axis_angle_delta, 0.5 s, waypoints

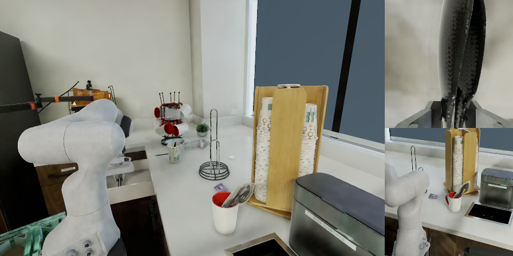R 215 627 -125, -10 -30 -95, 95 -30 0, 22. Camera -14 -582 506, 55 80 -26, 82 -58 -4

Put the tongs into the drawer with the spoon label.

position: 0.0 0.0 -2.0; rotation: 0.72 -0.70 0.03 0.1; gripper: 5.1
